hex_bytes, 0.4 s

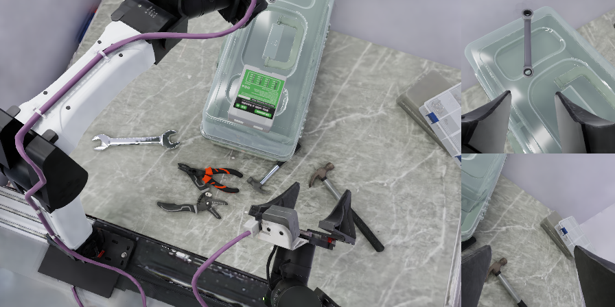R 158 517 44, 27 1 96, 74 -64 -21, 89. L 51 490 418, 78 29 55, 59 -6 -80, 48. Camera 763, 1 98 21, 100 -1 0

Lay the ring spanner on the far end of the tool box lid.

8008008008008008000027E68048137F87F080075F
